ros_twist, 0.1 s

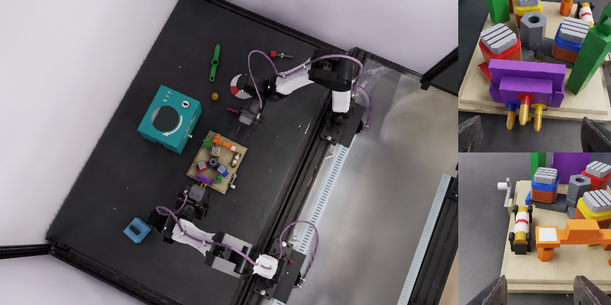R 299 -76 61, 2 93 -37, 100 -1 3, 40. L 346 178 63, 1 -85 -53, -100 -4 4, 62. Camera 192 275 1369, 9 -20 -98, -90 -43 0

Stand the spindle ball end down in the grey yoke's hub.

right_twist: {linear: {x: 0.000, y: 0.000, z: 0.000}, angular: {x: 0.00, y: 0.00, z: 0.00}}
right_gripper: {position: 0.040}
left_twist: {linear: {x: -0.028, y: 0.105, z: -0.015}, angular: {x: 0.25, y: 0.06, z: 0.64}}
left_gripper: {position: 0.061}
